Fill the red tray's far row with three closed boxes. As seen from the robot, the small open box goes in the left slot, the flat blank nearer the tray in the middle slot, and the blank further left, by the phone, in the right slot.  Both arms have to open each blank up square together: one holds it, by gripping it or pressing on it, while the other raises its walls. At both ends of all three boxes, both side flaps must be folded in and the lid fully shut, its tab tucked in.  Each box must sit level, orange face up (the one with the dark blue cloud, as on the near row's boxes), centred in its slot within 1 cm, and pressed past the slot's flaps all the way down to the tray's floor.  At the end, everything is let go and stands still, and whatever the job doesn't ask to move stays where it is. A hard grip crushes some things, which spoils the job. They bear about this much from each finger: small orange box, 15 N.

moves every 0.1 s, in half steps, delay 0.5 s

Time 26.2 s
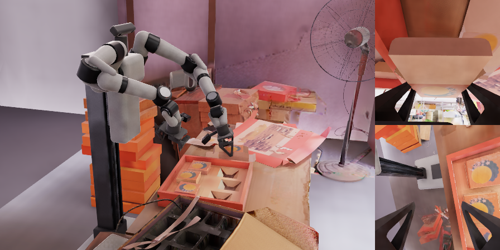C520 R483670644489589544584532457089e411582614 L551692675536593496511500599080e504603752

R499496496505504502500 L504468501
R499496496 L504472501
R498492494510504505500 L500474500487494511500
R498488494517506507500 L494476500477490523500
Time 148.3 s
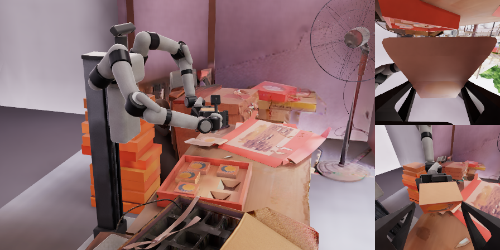C520 R527654697484516598599503515088e452618627 L525663707532508405595505532080e488594792

R499502509498490501500
R498500507498492501500
R499498504500492500500
R498500501499492503500
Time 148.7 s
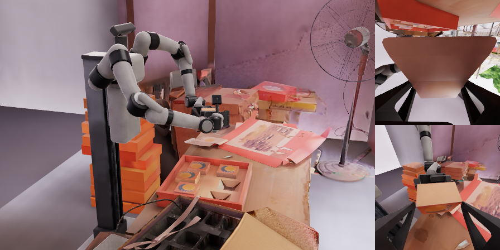C520 R529654699484516597599503516088e453619629 L526663708532508406594504533080e488593792

R497500503499492503500
R497500503498492501500
R498500501498492501500
R500498500500494500500
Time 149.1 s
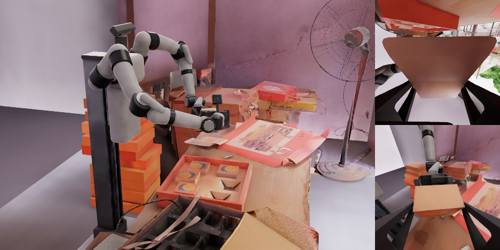C520 R528655702479516597598504521088e455620631 L526663708532508406594504532080e488593792

R501498497500494500500
R501498497e512488509
R503498497498498501495e508486505
R502498495498498501495
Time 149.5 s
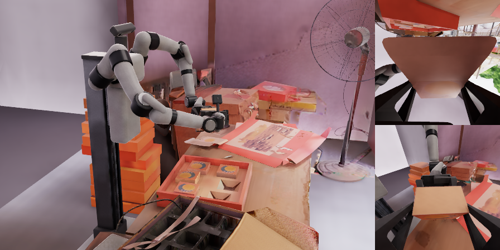C520 R527656704473516595596505526088e457620632 L526663708532508406594504532080e488593792

R502498495499500498495
R502498495500500500495
R502498493500500500495
R500498494500500500495
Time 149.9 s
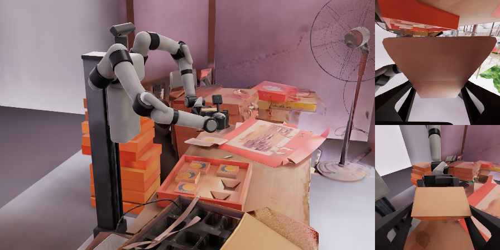C520 R526656705470515594595506529088e458620634 L526663708532508406594505532080e488593792

R501500496500498500495
R501500496500498500495
R501498496500500500495
R501498497500500500507
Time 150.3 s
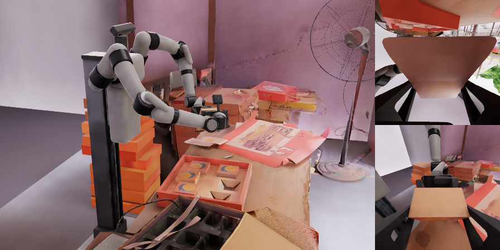C520 R526656705470516594595506529081e459619634 L525663708532508405595505532080e488593792

hold
hold
hold
L501500502500500500514
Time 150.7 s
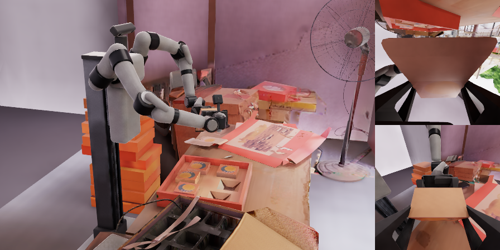C520 R526656705469516594595506530079e459619634 L525663707532508405595505532080e488594792

L500500500500500500510
L500500500500500500507
hold
hold
hold
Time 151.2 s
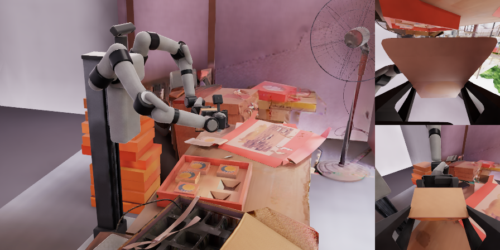C520 R526656704469515594595506530079e459619634 L525663707532508405595505532081e488594792

L496498512
L491498522
L489498529
L486498531
L485498529
L485498529
